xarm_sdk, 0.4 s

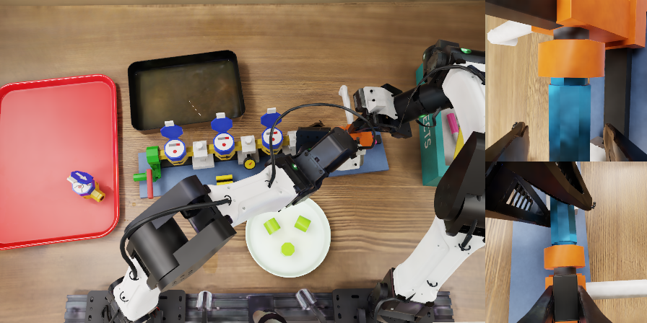R 361 -216 117, -3 64 -77, 100 6 1, 15. L 350 -132 81, 70 -28 -66, -70 -11 -70, 50. Camera 24 35 906, 31 0 -95, -1 -100 0
right.set_servo_cartesian([361.2, -215.7, 116.7, 178.9, -39.6, 94.0])
right.set_gripper_position(135)
left.set_servo_cartesian([350.0, -132.3, 80.9, -133.2, -15.8, -97.7])
left.set_gripper_position(451)

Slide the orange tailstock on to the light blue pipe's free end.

right.set_servo_cartesian([361.2, -215.9, 116.7, 178.9, -39.6, 94.1])
right.set_gripper_position(21)
left.set_servo_cartesian([328.8, -125.5, 107.3, -133.6, -16.3, -98.8])
